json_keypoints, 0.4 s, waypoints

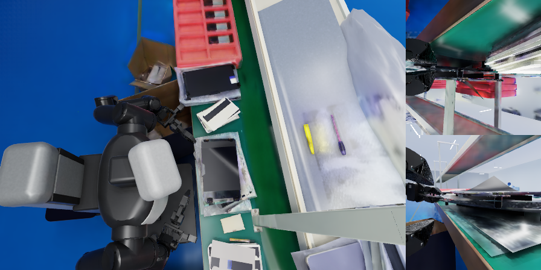R 168 -8 46, 47 87 -12, -6 -11 -99, 59. L 216 271 42, 72 -68 -14, 10 -10 99, 9. Camera 226 -150 1214, 3 36 -93, 100 -9 0
{"right": {"points": [111.3, -113.5, 60.4, 169.8, -4.2, 84.8, 165.3, -12.7, 6.8]}, "left": {"points": [129.0, 352.2, 59.1, 217.2, 269.5, 56.5, 214.3, 272.4, 28.0]}}

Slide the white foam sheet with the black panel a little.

{"right": {"points": [111.3, -113.4, 60.4, 169.8, -4.4, 84.3, 165.4, -12.5, 7.6]}, "left": {"points": [35.8, 231.1, 58.5, 147.6, 186.7, 51.9, 145.0, 187.7, 32.0]}}
